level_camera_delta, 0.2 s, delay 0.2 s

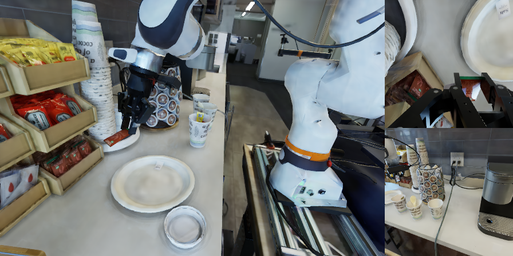R -159 259 469, -23 94 -25, 78 2 -62, 32. Camera 393, 4 46 89, 100 -9 0

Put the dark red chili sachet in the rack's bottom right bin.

R475505476495543513468
